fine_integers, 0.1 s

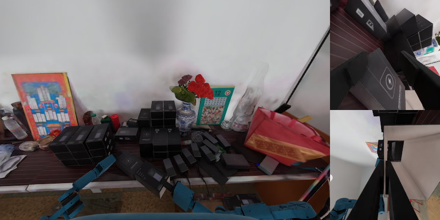R 361 7 113, 55 83 4, 2 3 -100, 2. L 536 321 109, 87 -39 -29, -2 -63 78, 54. Base. Camera 55 -2 776, 85 0 -53, 0 -100 0
36067,717,11295,-14862,4456,-4663,209,53569,32138,10871,19848,5415,11753,5384,0,0,0

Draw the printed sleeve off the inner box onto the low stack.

35883,203,14813,-14686,4499,-4809,169,53445,32170,11351,19870,5425,11710,5611,-1,4,0
